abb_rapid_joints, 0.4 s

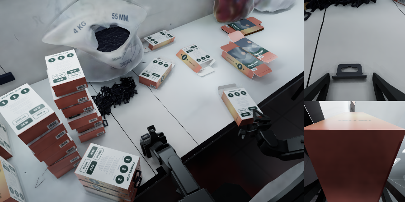R joints 6 34 52 -68 66 -51 67, 290 -342 28, 89 -46 1, -1 0 100, 72. L joints 6 -1 -12 71 4 6 -16, 487 138 12, 86 -8 -50, -10 -100 0, 66. Camera 77 399 832, 54 -37 -75, -58 -82 -1
T_ROB_R: MoveAbsJ [5.9,34.0,52.4,-67.7,66.3,-51.3,67.1], vmax, fine, tool0;
T_ROB_R: g_MoveTo 72.0;
T_ROB_L: MoveAbsJ [5.5,-1.1,-12.0,71.4,3.7,5.7,-16.5], vmax, fine, tool0;
T_ROB_L: g_MoveTo 65.8;

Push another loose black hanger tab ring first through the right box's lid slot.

T_ROB_R: g_MoveTo 59.1;
T_ROB_L: MoveAbsJ [5.6,-1.0,-12.0,71.4,3.7,5.6,-16.4], vmax, fine, tool0;
T_ROB_L: g_MoveTo 52.1;
